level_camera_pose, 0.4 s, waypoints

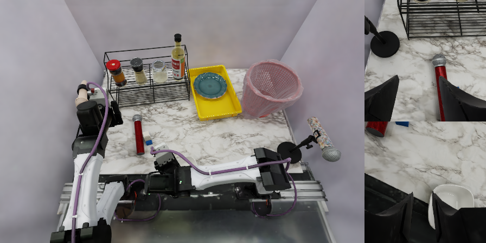R -57 738 206, -29 62 73, 87 -14 46, 30. L -302 623 394, -12 44 89, 99 0 13, 59. Camera 852, 0 87 49, 100 0 0
R486684302471562573587486546030 L425656349488544589599500513059

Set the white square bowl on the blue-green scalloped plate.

R492686300488559580590473533031 L425656349488544589599500513060
